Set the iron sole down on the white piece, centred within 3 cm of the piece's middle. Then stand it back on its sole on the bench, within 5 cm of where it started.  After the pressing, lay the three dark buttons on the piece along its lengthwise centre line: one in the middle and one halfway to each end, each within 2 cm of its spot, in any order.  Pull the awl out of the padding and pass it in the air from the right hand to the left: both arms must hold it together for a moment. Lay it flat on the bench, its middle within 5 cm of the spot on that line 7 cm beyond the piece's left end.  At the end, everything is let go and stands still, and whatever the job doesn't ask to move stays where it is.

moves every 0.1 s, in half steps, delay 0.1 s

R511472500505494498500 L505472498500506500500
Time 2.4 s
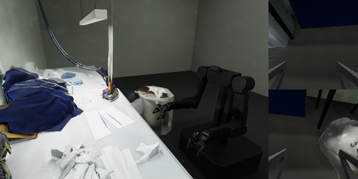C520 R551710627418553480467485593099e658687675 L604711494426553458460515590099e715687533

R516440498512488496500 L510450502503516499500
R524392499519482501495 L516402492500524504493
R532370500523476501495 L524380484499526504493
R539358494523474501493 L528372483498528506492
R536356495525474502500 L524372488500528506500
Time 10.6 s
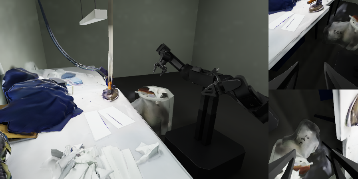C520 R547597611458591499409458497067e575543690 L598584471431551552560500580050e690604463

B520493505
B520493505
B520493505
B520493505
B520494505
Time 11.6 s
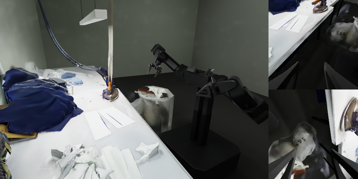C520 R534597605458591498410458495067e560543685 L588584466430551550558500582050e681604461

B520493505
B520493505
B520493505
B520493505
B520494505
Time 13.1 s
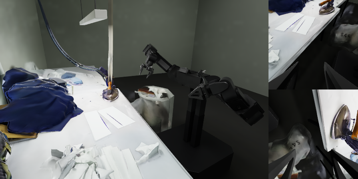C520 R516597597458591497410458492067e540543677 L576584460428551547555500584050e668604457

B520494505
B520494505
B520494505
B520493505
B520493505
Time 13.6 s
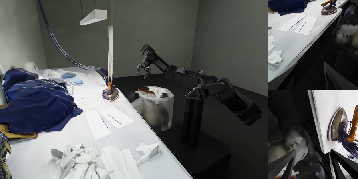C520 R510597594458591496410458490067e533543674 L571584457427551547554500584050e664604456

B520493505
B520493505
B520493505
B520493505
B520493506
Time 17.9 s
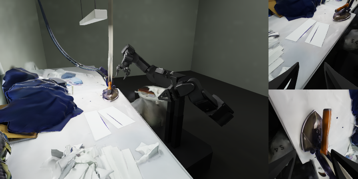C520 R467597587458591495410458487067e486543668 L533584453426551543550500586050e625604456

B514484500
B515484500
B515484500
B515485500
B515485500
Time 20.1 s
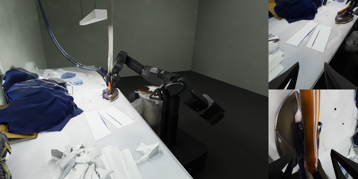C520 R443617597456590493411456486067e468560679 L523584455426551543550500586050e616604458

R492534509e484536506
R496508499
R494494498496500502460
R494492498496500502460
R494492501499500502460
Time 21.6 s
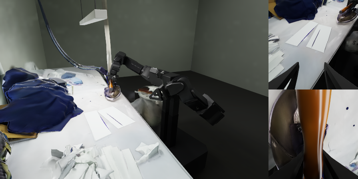C520 R443612596466594499407466484030e465558673 L523584455426551544551500586050e615604458

R493412416489500517490
R505434417491498513490
R500442416489502512490e511434428
R501448412491502511490e515434423
R503446416492502512490
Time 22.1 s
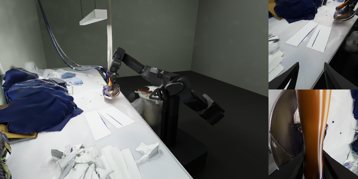C520 R447608577465594497408466483030e464548657 L523584455426551544551500586050e615604458

R498440417490504515490
R496442411487506513490
R501446405488502511490
R505448402489500509490e521458421
R503446406488502511490e526458424
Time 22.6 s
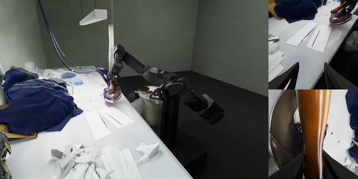C520 R452608561464593498408464482030e465540638 L523584455426551544551500586050e615604458

R499442408489504512490
R496442411488506511490
R496446408486506510490
R501446405486504510490
R506442401486504507490
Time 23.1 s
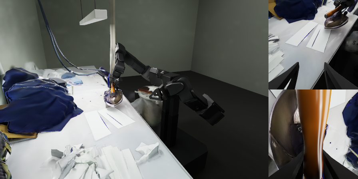C520 R456608544462593499409463482030e468537619 L523584455426551544551500586050e615604458

R505440402486504507490e540474433
R503438401484506509490e543474435
R498438405485506512490
R496438408486506510490
R496446408486508507490
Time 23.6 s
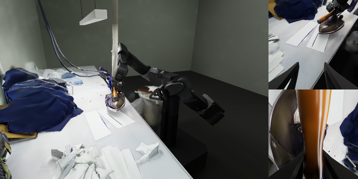C520 R461608526462592499409462481030e474536600 L523584455426551544551500586050e615604458

R504448404484506506490
R506448403484504506490
R501470422484506506490e532498452
R492492440484508506490e521504461
R483500460487506508490
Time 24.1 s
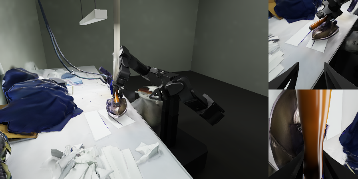C520 R466613510462593497409462482030e478540586 L523584455426551544550500586050e615604458

R480502480492506509490
R482492488489506509490
R491484492489504509490
R494484491490502508490
R491482492490502508490e493502507
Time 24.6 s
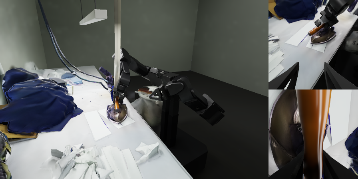C520 R466622510461592496409461484030e477544583 L523584455426551544550500586050e615604458

R491480492493502507490e490502508
R493482493493502503490
R496488495493502503490
R497492498493502503490
R499498502
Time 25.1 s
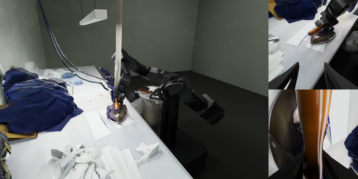C520 R466622510460591496410459486030e476545583 L523584455426551544550500586050e615604458

R499500502
R499502502
hold
hold
R499500502501498503523
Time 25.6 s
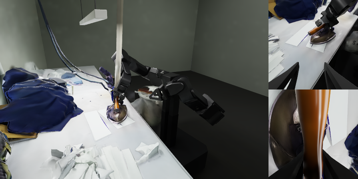C520 R466622510459591494410459487030e475545583 L523584455426551544550500586050e615604458

R499500502501498503523
R499500502502500501521
hold
hold
hold
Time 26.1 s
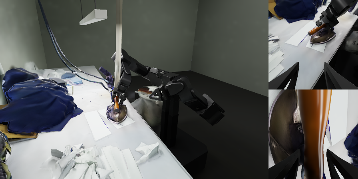C520 R466622510459591494410458486050e475545584 L523584455426551544550500586050e615604458

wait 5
R500500500500500500460
R500500500500500500460
R500498500500500500462
R500498500500500500471
R500500500500498500471
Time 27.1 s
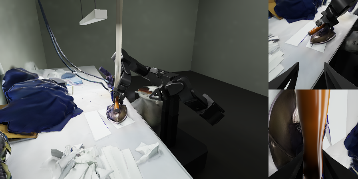C520 R466622510458591494410458487030e475545584 L523584455426551544550500586050e615604458

R500500500500498500471
R492468490
R483438479
R480400480
R477362477488506504490
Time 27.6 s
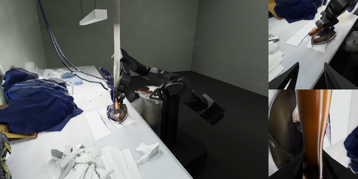C520 R466621511462592500410462480030e475544585 L523584455426551544550500586050e616604458

R472360506483508508490
R462362528476510511490
R460384550480510508490
R469416564486506507490e508444589
R481436564488502507490e511450584
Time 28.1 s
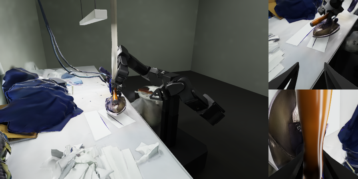C520 R462609519462593498409463483030e475538595 L524584455425551543550500587050e616604458

R480438566489502509490
R473436569487504508490
R467434567486506510490
R469434564488504511490
R473434562485502512490
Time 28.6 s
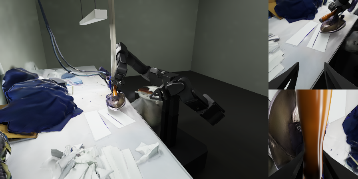C520 R459609537463593499409464482030e472535611 L524584455425551543550500587050e616604458

R475438563486502510490
R474440564486504510490
R472440563488504511490
R473440562488502511490
R474440560487502513490e502504598
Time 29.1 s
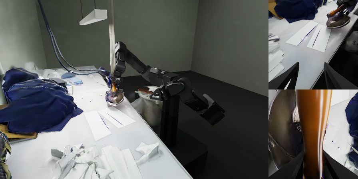C520 R456608555464593499409464482030e469535629 L524584455425551543550500587050e616604458

R474442560485504512490e501510602
R477446559484504509490
R483446554486500510490
R478442558487502513490
R472444563486504510490
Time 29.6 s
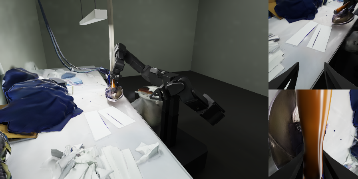C520 R452607572463593499409464482030e468540649 L524584455425551543550500587050e616604458

R473448562488504511490e516528598
R473454562488504511490e514536594
R478460558486500510490
R482458553485500512490
R481480540487502513490
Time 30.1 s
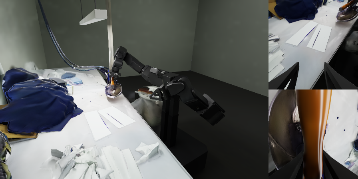C520 R448608590464593498408464482030e468549667 L524584455425551543550500587050e616604458

R481508525487504513490
R487518516492502509490
R501530510496500507490e486544522
R504536508494500508490e481550518
R503520499489500505490
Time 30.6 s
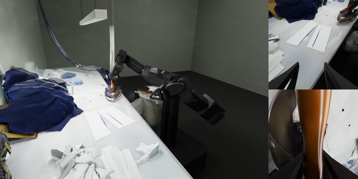C520 R447621597461592498409462485030e467557675 L524584455425551543550500587050e616604458

R510502499491498506490
R506504502493500507490
R506502502494500506490
Re496516509
Re497512505
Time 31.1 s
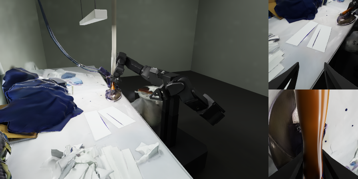C520 R448622597459591494410458486030e466562678 L524584455425551543550500587050e616604458

hold
R502496501499500502525
R502496501499500502525
R503498499500498500523
R501500498500498500505
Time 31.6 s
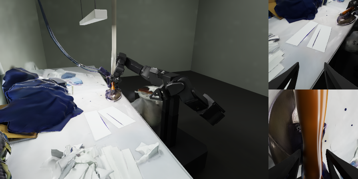C520 R448622597458591494410458486053e466563679 L524584455425551543550500587050e616604458

hold
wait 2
R509484501
R515468503
R522438500498504499500
R520412499496508499500
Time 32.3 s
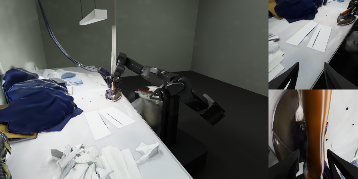C520 R451618599461592496409461487053e468561678 L524584455425551543550500587050e616604458

R494402491492520497491
R473404487492534494491
R455418489493536496490
R460438492496530495500
R472468498496518495500
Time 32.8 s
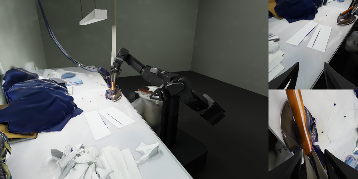C520 R449600597466594499406466507040e473551677 L524584455425551543550500587050e616604458

R481480499497508501500
R492490502
R492492502
R492492502
R493492503
R494492501
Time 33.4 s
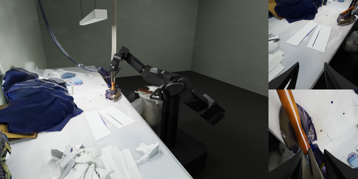C520 R448599597466594499406466510040e474549676 L524584455425551543550500587050e616604458

R497494501
hold
hold
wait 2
R483504493499512497490
R466508487497524493490
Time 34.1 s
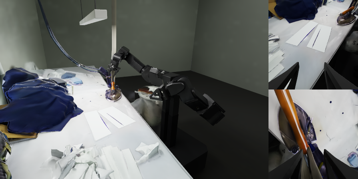C520 R446598597466594500407467514035e474548675 L524584455425551543550500587050e616604458

R452522485497532491494
R448538487496534488500
R451550494497536486500e460522471
R453548495496536488500e458528472
R455548499495534489500
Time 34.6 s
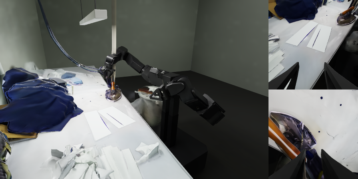C520 R435605594475597504413475544029e469548669 L524584455425551543550500587050e616604458

R455542506494534491500
R460544517495534489500
R465552527496536488500
R469556532496536488500e476544511
R473558537494536487500e476550518
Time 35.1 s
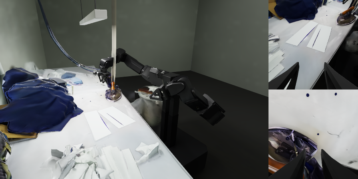C520 R425613598482598506430483570029e464554666 L524584455425551543550500587050e616604458

R477562530492536487500
R483556525493536488500
R489560519493534488500
R491564518495534489500
R497544512497522491500
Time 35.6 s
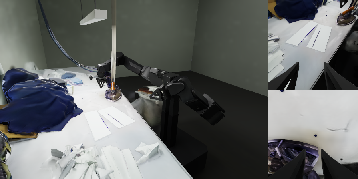C520 R421626604492600504455493589029e460562668 L524584455425551543550500587050e616604458

R499538509497516493500e485534504
R497536508494520494500e486536507
R498546511496520492500
R500534507497514493500
R499524504498510496500
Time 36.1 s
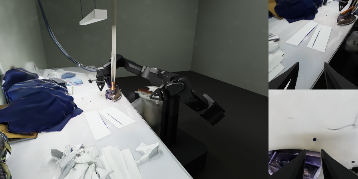C520 R420634606496600502469497595029e458567668 L524584455425551543550500587050e616604458

R499524504499510494500
R500526507499510494500
R501524506498510496500
R502522504498510496500
R501524506499510494500
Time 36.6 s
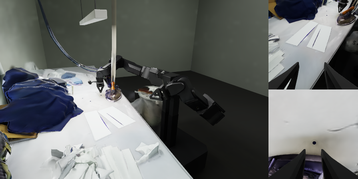C520 R420637607498600501477499597029e457569668 L524584455425551543550500587050e616604458

R501518506498506496500
R502512504
R503508502
R504510501
R504510501
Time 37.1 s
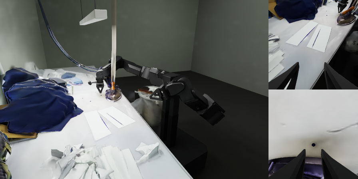C520 R419638607499600500479500598029e456570668 L524584455425551543550500587050e616604458

R504510501
R503506502
hold
hold
hold
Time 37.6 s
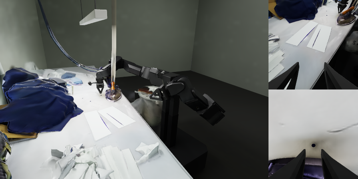C520 R420640607500600500479500598029e456571669 L524584455425551543550500587050e616604458

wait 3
R502508501
R503516502
R506522502
R507520500
R508510498
R508508498
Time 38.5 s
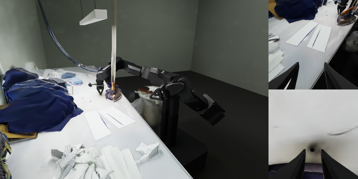C520 R420644608500600500481500598029e456573669 L524584455425551543550500587050e616604458

R504508498
R506512499
R506512499e494516501
R504512498e496518502
R504514498
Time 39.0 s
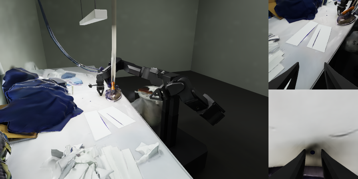C520 R420645608500600499481501598029e455575669 L523584455425551543550500586050e616604458

R506514499
R506512499
R506512502
R506512502
R506512502
R506512502
R506512502
R506512502
R506512502
R506512502
R506512502
R506512502
R506512502
R506512502504498498470
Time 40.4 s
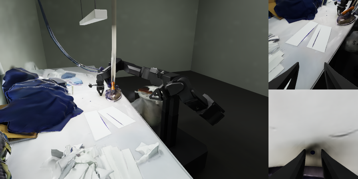C520 R420645608500600498481502598029e455576670 L523584455426551543550500586050e615604458

R506512502504498498470
R506508502503496499483
R506508502504496498493
R507508500504496498493
R506508502504496498493
